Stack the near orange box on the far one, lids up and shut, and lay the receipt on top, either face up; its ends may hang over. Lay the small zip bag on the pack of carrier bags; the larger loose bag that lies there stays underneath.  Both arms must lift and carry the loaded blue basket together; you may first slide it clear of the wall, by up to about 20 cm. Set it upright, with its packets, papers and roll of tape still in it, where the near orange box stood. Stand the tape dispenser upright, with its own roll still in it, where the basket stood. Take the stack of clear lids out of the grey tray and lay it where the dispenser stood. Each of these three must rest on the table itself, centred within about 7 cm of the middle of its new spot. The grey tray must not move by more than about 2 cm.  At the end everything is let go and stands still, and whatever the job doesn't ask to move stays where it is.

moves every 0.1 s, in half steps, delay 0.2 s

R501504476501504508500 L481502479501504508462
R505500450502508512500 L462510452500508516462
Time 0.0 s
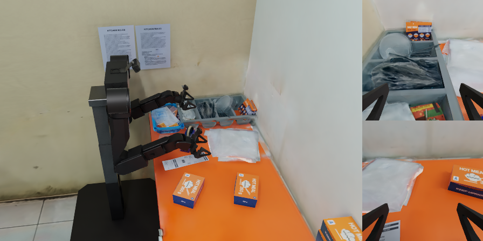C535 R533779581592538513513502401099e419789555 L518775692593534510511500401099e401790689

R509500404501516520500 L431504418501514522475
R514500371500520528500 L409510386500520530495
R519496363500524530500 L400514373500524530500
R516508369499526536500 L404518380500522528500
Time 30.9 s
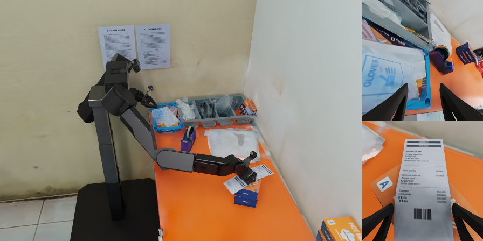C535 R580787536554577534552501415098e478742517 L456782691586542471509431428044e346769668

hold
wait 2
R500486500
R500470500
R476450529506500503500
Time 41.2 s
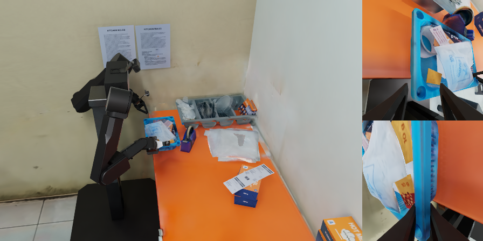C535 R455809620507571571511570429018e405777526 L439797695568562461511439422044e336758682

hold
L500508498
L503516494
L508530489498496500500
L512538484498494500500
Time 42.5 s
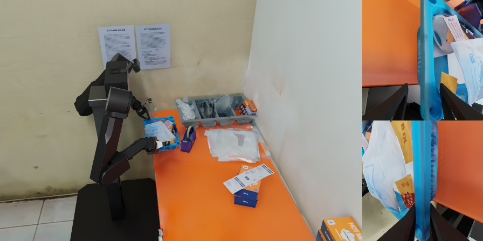C535 R455809620507571570511570429018e405777526 L443809692567564462512440421044e341764680

L509496495
L509496495
L508496497
L506498499
hold
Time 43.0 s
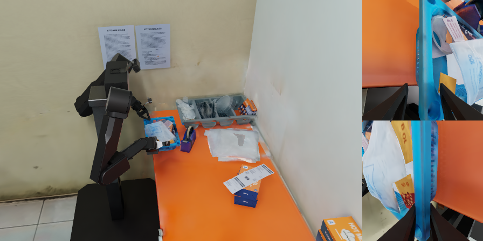C535 R455809620507571570511570429018e405777526 L443809691567563462512439422044e341764679

hold
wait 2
L500500500500498500460
L500500500500498500460
L500498500500500500469
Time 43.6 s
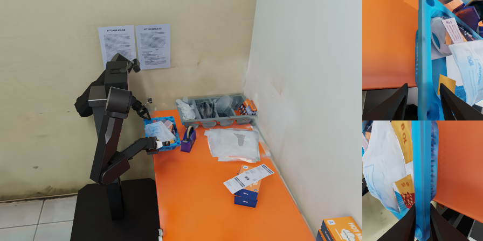C535 R455809620507571570511570429018e405777526 L444808691568563462512439422038e341764679

L499500504500500500482
L499500504500500500482
L499502504502500502482
R500484502 L500486502
R500468500 L500468502
R501440504 L500440500
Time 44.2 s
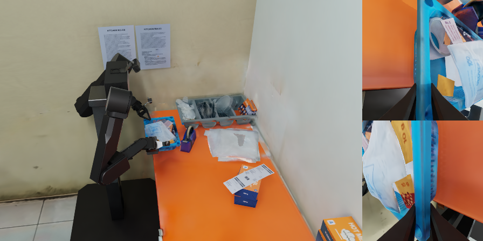C535 R455809620507571570510570429018e405777526 L444808690568563462513439422019e341764678

R505416507 L500418502
R509402509505498493490 L505398507505500493490
R513400512505498493490 L511392510507500491490
R535406499505502493490e549518523 L543400496507506491490
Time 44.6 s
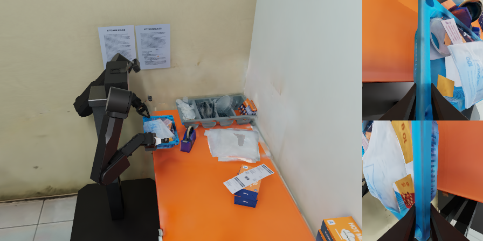C535 R453800618504573568507568427018e406777526 L443801689565564459515436424019e340764678

R557414484507506493490e561512512 L573406482509508491490
R580424463505512491490 L610414463508514487490
R588432450504514488490 L620424448506518487490e627580588
R574446430502518488490 L617442429504522488490e640568594
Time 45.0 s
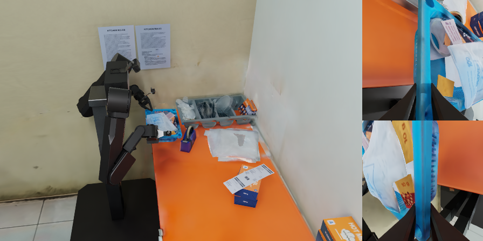C535 R461784614506572569503569428018e416778527 L454784685563565458513437423019e350770685

R558460417501522492490e496460441 L606454418505526491490
R544470403501524492490e461452434 L597468398503528494490
R531478391497526492490 L592478392501530494490e653538531
R522492386497530495490 L587490383499530496490e646524526
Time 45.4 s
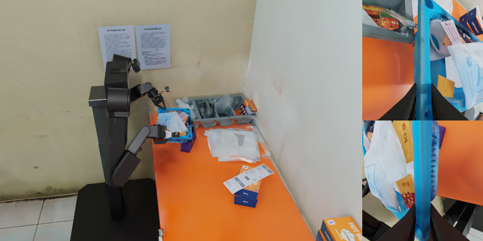C535 R472777602516571569496570429018e418774521 L473777673560564452502439421019e374782695

R519498392498528498490 L581496384502530498490
R519506392498526498490 L575504381502528498490
R518514387498526500490e417458487 L574514377498526500490e622504478
R512526387500526502490e418458493 L562526375500524502490e607496483
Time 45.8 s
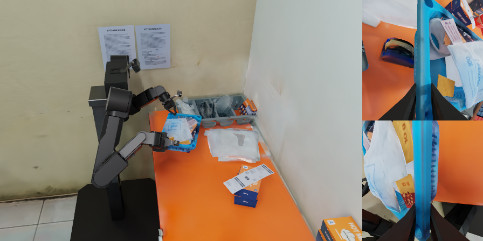C535 R476775581530570565486570430018e401766514 L489774651551562441485439422019e402788697

R506534384497524504490 L554530374502524500490
R502542383497522504490 L542538371500520502490
R498550383499522504490 L538542372500518502490
R492558386501520504490 L532546373502516502490e565490452
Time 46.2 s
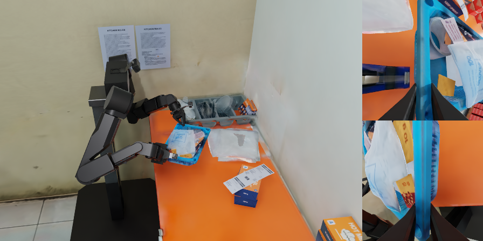C535 R478778560540571558477570432018e386759512 L501778627542562434474438426019e422788691

R490560385504520503490 L528548373502516500490e567486455
R490562385503520505490 L525548374502518500490
R488562385503522505490e480484501 L522550372500518502490
R490564396503518505490e493486495 L522552386500514502490
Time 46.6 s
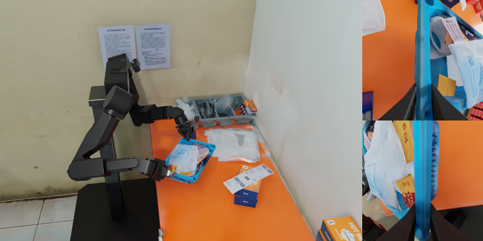C535 R477787538546571554471569434018e378755514 L508787603535562430466439428019e434787680

R489568404503514506490 L517556393499510504490
R499564423501508504490 L511552421499506504490e545480468
R502538456e513504494 L508526459e543480498
R504538468 L511520475
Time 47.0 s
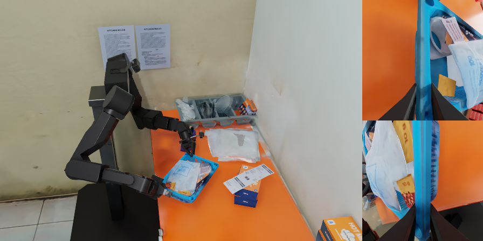C535 R475798520550571550464569438018e376753513 L511799581528563427461438432019e441784669

R510532473 L511516475
R508536475 L507522479
R504530484 L504516486e525488508
R507524493 L507512495e528486518
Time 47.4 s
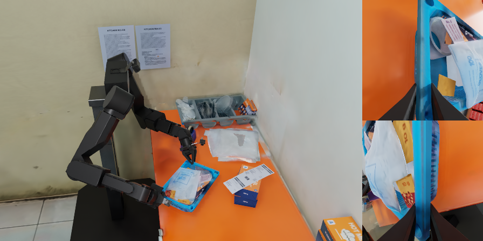C535 R475804514550571550463569438018e377753512 L512804575527563427460438432019e447782667

R508524501 L510508503503502494490
R506524503 L505512505
R502520502 L505506507
R500516502 L503502505
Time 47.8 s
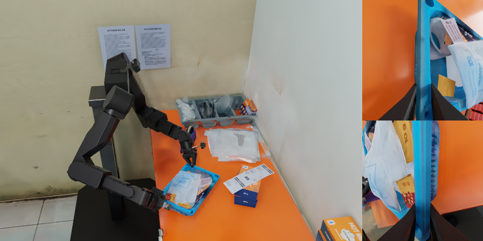C535 R476807512550571549462569439018e379754512 L512808573527563427461438432019e449780667

R499514504 L503498505
R499514504 L503498505e511496512
R499514504 L503498505e511496512
R499514504 L503498505
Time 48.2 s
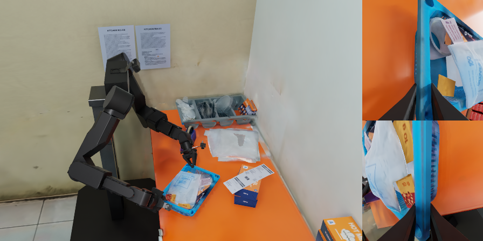C535 R476807512550571549463569438018e379754512 L513808573527562427461438432019e450780667

R500512502 L501498504
R500508500
R500506500
R498504500
